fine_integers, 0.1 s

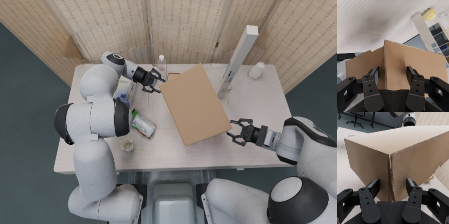R 318 -295 220, 45 82 -35, 88 -34 33, 48. L 559 50 229, -34 -88 -34, 78 -46 42, 48. Camera 45 13 1062, 40 0 -92, -1 -100 -1
31834,-29511,21984,-17344,-15089,-14980,4815,55908,4980,22863,19079,7380,-9636,4814

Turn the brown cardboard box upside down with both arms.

32650,-28893,18001,-17894,-13545,-13649,4800,55535,2351,18062,20129,8529,-10976,4800
